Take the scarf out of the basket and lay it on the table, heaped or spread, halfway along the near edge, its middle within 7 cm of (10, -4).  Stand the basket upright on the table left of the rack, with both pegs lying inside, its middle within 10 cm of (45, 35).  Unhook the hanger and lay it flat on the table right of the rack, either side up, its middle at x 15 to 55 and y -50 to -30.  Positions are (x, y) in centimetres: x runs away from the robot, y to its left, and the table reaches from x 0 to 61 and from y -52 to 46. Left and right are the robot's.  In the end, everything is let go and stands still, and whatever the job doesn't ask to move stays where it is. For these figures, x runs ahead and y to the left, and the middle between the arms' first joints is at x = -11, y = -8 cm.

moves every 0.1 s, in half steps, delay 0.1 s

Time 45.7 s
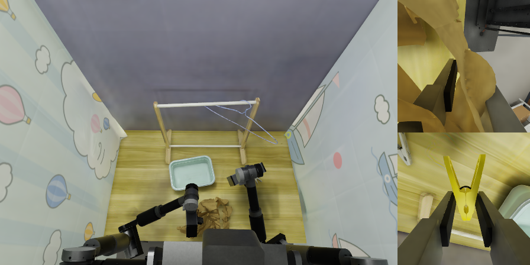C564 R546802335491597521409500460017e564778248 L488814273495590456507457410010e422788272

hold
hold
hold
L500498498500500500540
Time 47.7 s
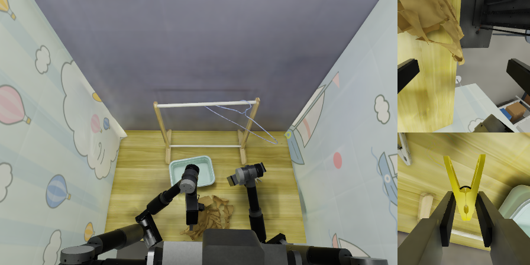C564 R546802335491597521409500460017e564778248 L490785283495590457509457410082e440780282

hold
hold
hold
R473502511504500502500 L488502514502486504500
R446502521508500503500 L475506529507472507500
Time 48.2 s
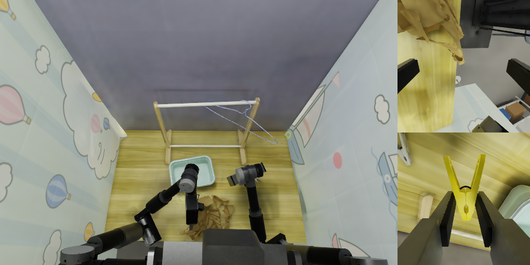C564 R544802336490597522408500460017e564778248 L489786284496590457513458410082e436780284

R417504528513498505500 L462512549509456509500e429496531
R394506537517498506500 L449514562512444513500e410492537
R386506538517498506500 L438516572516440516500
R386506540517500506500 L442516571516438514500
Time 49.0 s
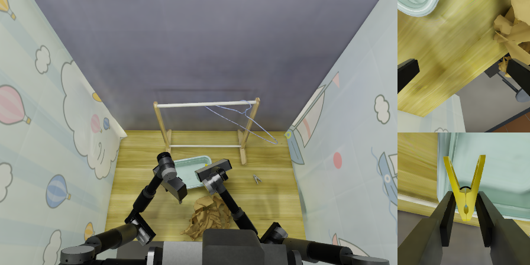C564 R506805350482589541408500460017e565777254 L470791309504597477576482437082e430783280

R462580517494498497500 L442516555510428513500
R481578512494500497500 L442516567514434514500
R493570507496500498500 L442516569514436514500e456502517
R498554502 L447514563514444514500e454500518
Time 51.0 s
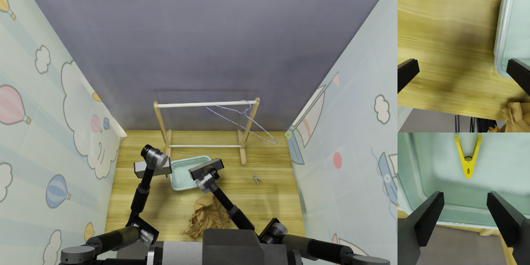C564 R501812353482589542408500460039e566777258 L449797333498600496598503517082e430785277

R607466485476492489500
R623486487475494489500
R625496487476496489500e497498508
R627502483476496489500e495496511
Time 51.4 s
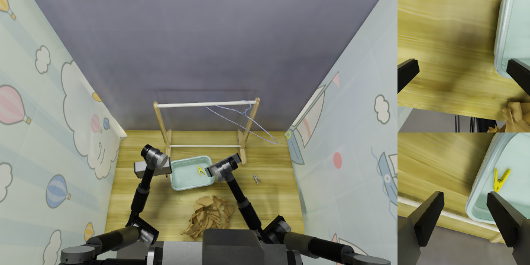C564 R524804350488596527411501454039e568776262 L449797333498600496598503517082e430785277

R625502483475496489500
R625506483474496487500
R627508487476494487500e510494529
R617526486483496492500e509504507
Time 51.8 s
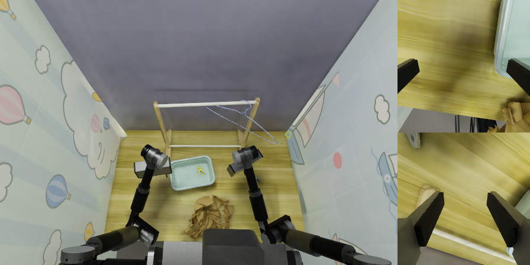C564 R555806345498600505414501449039e571777266 L449797333498600496598503517082e430785277

R605542485490500497500
R579540487
R554534494e496506480
R524520495e478496484
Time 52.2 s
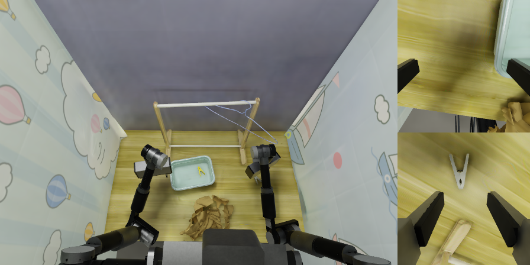C564 R572813343500600500414500449039e575779266 L449797333498600496598503517082e430785277

R499506494
hold
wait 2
R500520500
R500542500500496500500
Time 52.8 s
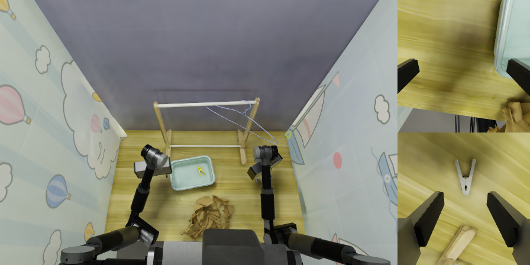C564 R573815343500600500414500449039e573779264 L449797333498600496598503517082e430785277

R500554498
R500558496498496498500e483500476
R500546496e476496481
R498532496
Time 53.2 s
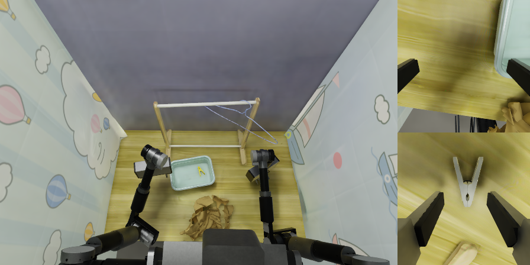C564 R573827343500600500416500446039e572780260 L449797333498600496598503517082e430785277

R500526498
R500524498
R500514498
Re491498495
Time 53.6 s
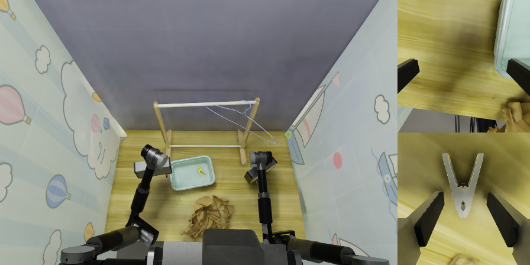C564 R572832343500600500416500446039e571780258 L449797333498600496598503517082e430785277

Re490496497
hold
hold
hold
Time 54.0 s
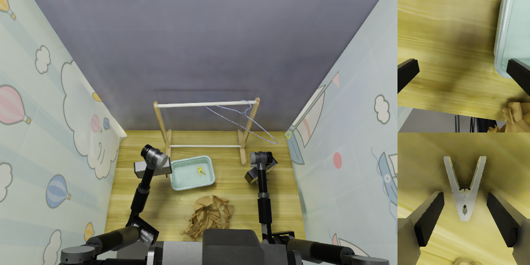C564 R573832343500600500416500446039e570780258 L449797333498600496598503517082e430785277

R500500500500500500473
R500500500500500500473
R500500500500500500492
R500500500500500500495
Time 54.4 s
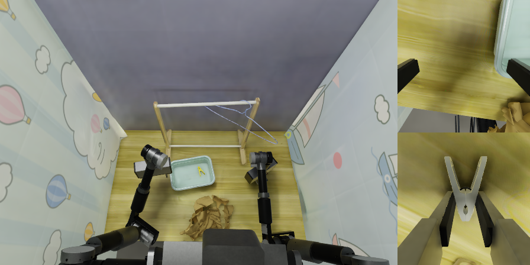C564 R573832343500600500416500446017e570780258 L449797333498600496598503517082e430785277

R500500500500500500495
R500500500500500500495
R500500500500500500505
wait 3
R500470500502500502500
R500440500
R496410502509500507500
R493386505515500510500
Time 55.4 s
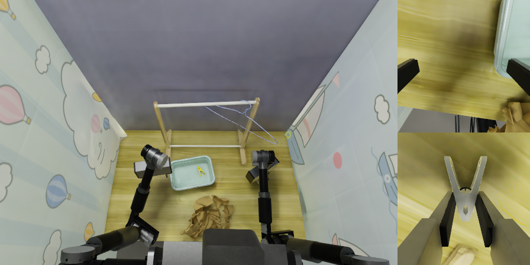C564 R573820342498600503416499446017e568778259 L449797333498600496598503517082e430785277

R453404508520500512500
R413428512522500516500
R388460509518498514500
R380488508516498512500
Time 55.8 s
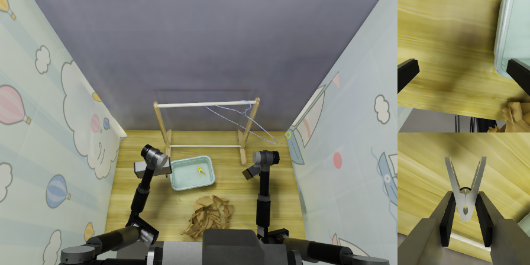C564 R557804345488598518416499446017e564776257 L449797333498600496598503517082e430785277

R378498506514498512500
R378500508513498510500
R380500508515498510500
R378500506515498510500
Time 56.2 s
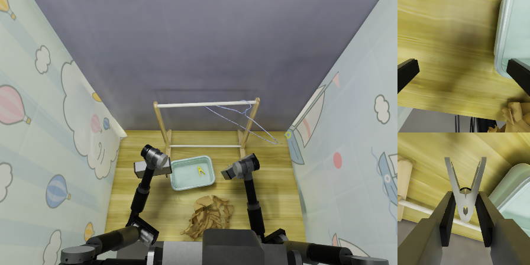C564 R533803347480594527416498445017e564777253 L449797333498600496598503517082e430785277

R378502506515500510500
R378500506515498510500
R380504508515498510500
R380510510515498510500
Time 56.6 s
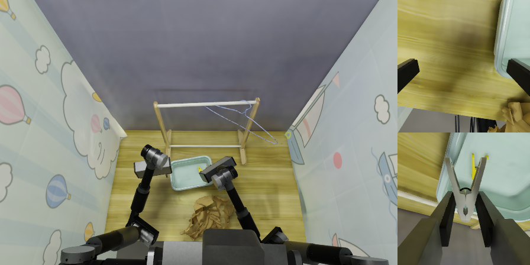C564 R506804349472588538416497445017e565778251 L449797333498600496598503517082e430785277

R414542508505498505500
R447568510
R473574509496500498500
R489568507494500497500
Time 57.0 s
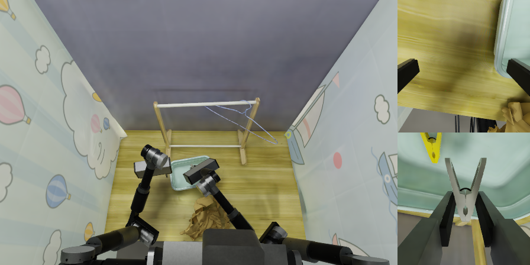C564 R488816351468586540417495444017e565777254 L449797333498600496598503517082e430785277

R497554504
R500542502
R502522500
R502504498
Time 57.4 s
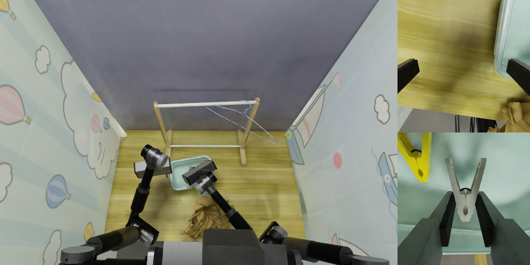C564 R488824352469586539417495445017e565777254 L449797333498600496598503517082e430785277

R500500500
hold
hold
R500498500500500500515 L500500500500500500460
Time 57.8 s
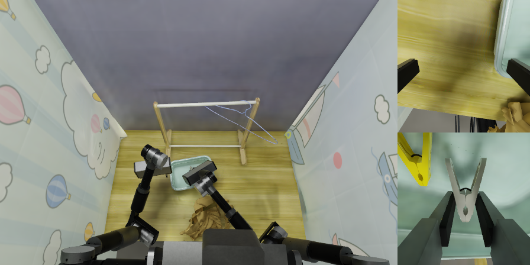C564 R488824352469587539417495445017e565777254 L449797333498600496598503517082e430785277

R500498500500500500515 L500500500502500500460
R502468500502500500500 L500500500500500500487
R506440499504500502500
R514408500508500503500 L516512512500500496500e487498508
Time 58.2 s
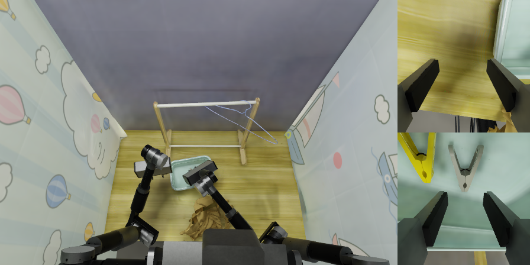C564 R489820351469586540417495445032e565777254 L449797333498600496599502517044e430785277

R522384501510502503500 L533524520497500492500e489498509
R545384503525520503500 L541536525493500491500
R567390502541540505500 L552542532493500489500
R575402491543542505500 L539532526495500491500
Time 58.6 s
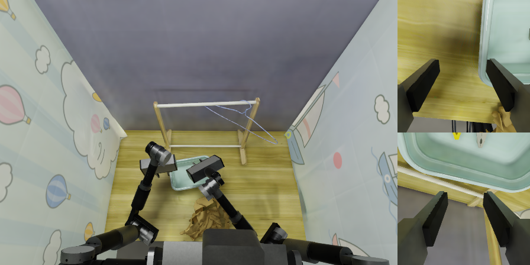C564 R497795353473578557411502455032e567779252 L457803338504600493599497517043e429784278

R579406491541540503500e563532488 L526522517495500493500e488496514
R580406496541542505500e567526518 L513510507e475496513
R582402508545542503500
R577404521545544503500
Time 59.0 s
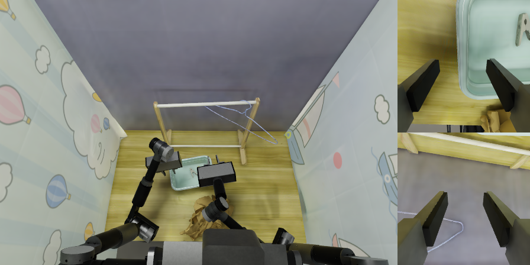C564 R518772353499550586400507494032e578784249 L462808341509599490598493517043e429783280

R574404531545544505500e518496550
R568406548543544505500e513486579 Le479498509
R562404565545544503500 Le473498511
R553412572543542503500
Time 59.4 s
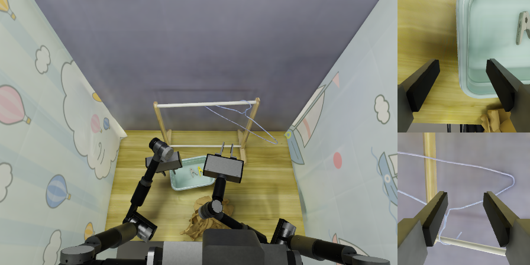C564 R534751363530519594405499530032e579782259 L461808340508599490598494517043e427783281

R547418573539538503500
R535440554528528501500e496460585
R522460536518518502500e507464574
R508474519510508501500 Le479498509
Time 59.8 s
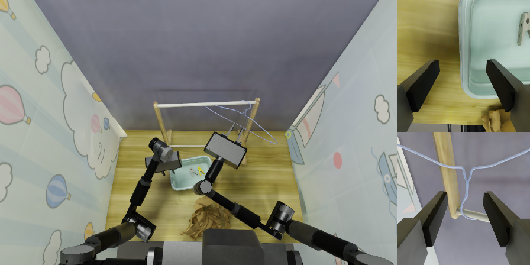C564 R542738375550500586414488550032e576775273 L462808340509599490598493517043e425783281

R502494504 Le481498508
R500500500
hold
hold
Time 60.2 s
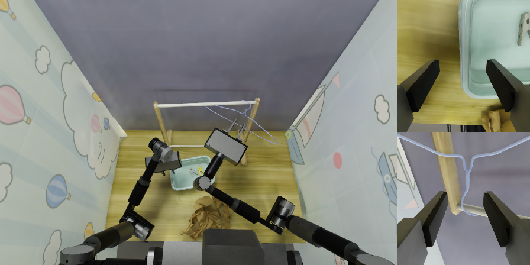C564 R542737376551499586415487551032e577773277 L461808340508599490598493518043e424783282

hold
R510500519500500500488 L504522503
R519502538500500500488 L507544507
R524502548 L504546502
R526502549e528482545 L504540498
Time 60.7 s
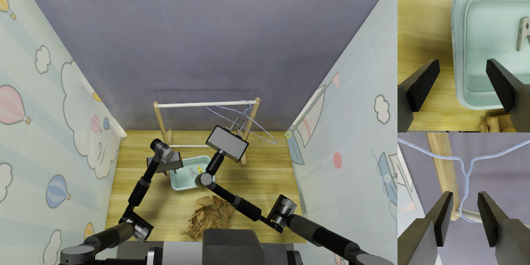C564 R545737382551499586415487550022e579772280 L463813342509599491598492518043e422784280

R523502538e530482545 L503536496
R515494528 L502536496e479506492
R513496525 L500520496e480502498
R513498523 L498504498
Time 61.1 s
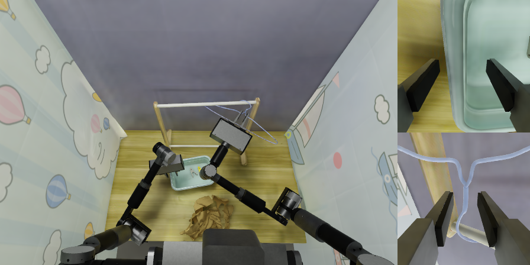C564 R548738389551499586415488550021e583770286 L463820342509599490598493517043e420785278

R510498513e512490519
R502500504e508492513
hold
hold
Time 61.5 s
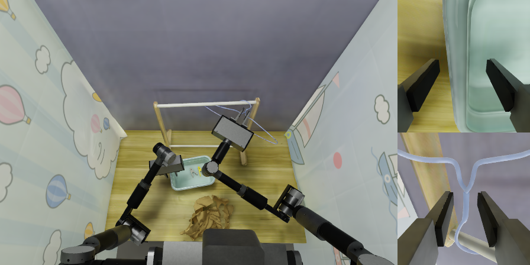C564 R550738391551499586415488551021e585769288 L463820341509599490598493517043e419785278

hold
hold
R500500500500502498479 L500500500500500500460
R500500500500502498479 L500500500500500500460
L500500500500500500485
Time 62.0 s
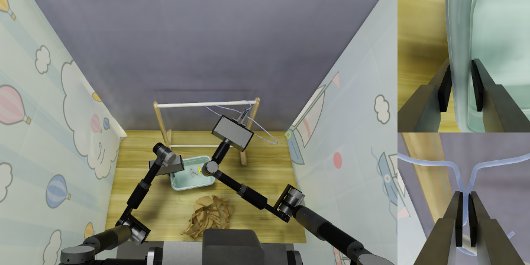C564 R550738391552499586415488551004e585769288 L464820341509599490598493517012e419785279

L500500500500500500489
L500500500500500500489
L500500500500500500489
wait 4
R500486496 L493472507
R499474492 L488446514
R501468490 L458446501502488500490
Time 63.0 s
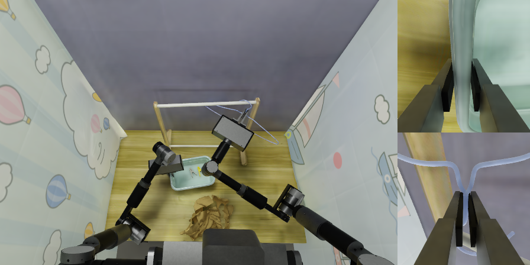C564 R550737391552499585415489551004e585769288 L462817341508599489598494517012e419784279

R501468488e508488519 L425454483502474500490
R499472478e510488519 L403476467500462500490
R499472472 L390492459500456500490
R499484456 L386500459500450500490
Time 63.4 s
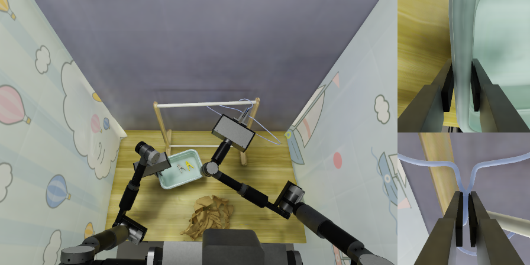C564 R550729386552499585415488551004e585767290 L443809336511599493591493542012e415786274

R497492440 L383502464500446500490
R501506427497502508498 L395502480500438500490
R506514419492508515498e488508483 L409502497500432500490e572506481
R515538410482518532498e461502474 L443502515500432496490e551498504
